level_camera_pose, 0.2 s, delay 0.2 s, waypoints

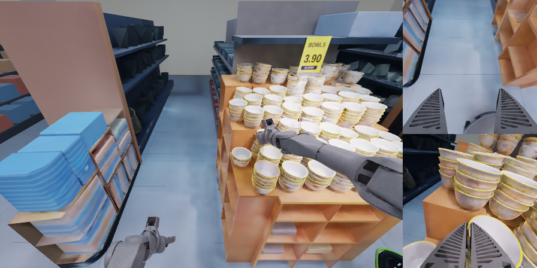R 343 529 821, -1 46 89, 96 -23 13, 7. L -194 853 383, 2 87 49, 100 -2 0, 119. Base. Camera 723, 0 54 84, 100 0 0
R586632455499546589596477513007 L451713346502587549600498500119 B500500500

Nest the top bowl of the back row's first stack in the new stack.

R585632455500546589597478512000
